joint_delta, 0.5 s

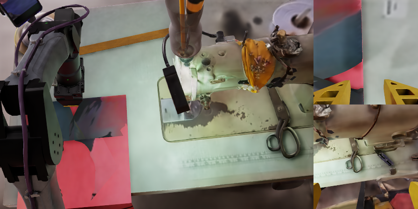R joints -13 77 97 -83 -5 -10, 274 -277 298, 45 -1 -89, -2 -100 -1, 93. L joints 3 124 94 -62 -12 -93, 399 287 29, -5 20 -98, 99 11 -3, 31. Camera 5 4 863, 40 7 -91, 3 -100 -7

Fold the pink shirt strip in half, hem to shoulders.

L500495500508500500501
